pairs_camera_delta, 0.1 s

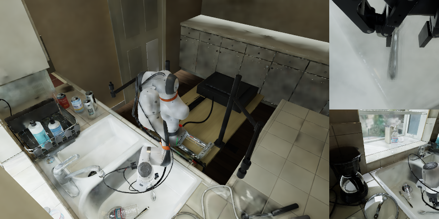R -102 456 1224, -1 49 87, -95 26 -16, 45. Camera 1001, 0 -75 -66

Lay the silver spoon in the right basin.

position x=+10 y=+23 z=+12 rotation rx=-1.5 ry=+4.0 rz=-0.9 grip=+1
